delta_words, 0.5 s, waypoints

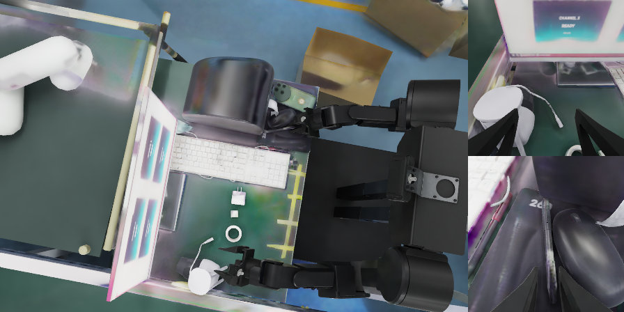R 218 1245 291, -72 69 -7, -9 0 100, 22. L -34 1069 -150, -89 42 16, 18 0 98, 61. Camera 1260, 1 99 15, 100 -1 0

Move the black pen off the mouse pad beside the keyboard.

R left 1 down 1 near 2 tipaway 0 close 22 L right 0 open 1
